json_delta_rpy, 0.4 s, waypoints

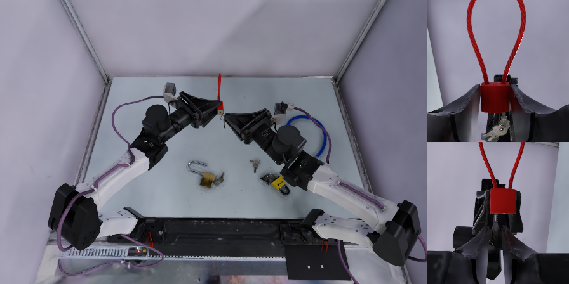R 260 -14 353, 79 61 5, 13 -9 -99, 14. L 307 26 346, 67 -74 7, -11 -1 99, 32. Camera -186 26 966, 51 1 -86, 1 -100 0

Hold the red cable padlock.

{"right": {"position": {"x": -2.0, "y": 2.7, "z": -6.6}, "rotation": {"roll": -1.1, "pitch": 1.1, "yaw": 0.9}, "grip": 0.00}, "left": {"position": {"x": 1.4, "y": 0.5, "z": 4.4}, "rotation": {"roll": -0.8, "pitch": -0.7, "yaw": 0.8}, "grip": 0.00}}
